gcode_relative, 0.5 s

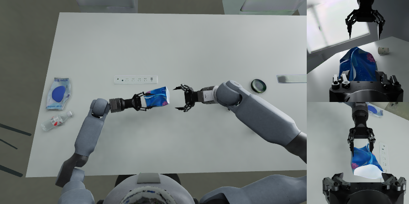R 471 -137 236, 21 62 -76, 93 11 35, 91. L 490 -37 168, 18 -98 -11, -94 -14 -32, 61. Camera 146 -2 1090, 34 -3 -94, -1 -100 3

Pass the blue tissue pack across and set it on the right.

T1 G91 G1 X1.6 Y4.1 Z-1.8 A-0.1 B-0.2 C0.4 S90.2
T2 G91 G1 X-1.2 Y-5.8 Z-0.4 A-0.3 B-0.5 C-1.6 S54.3
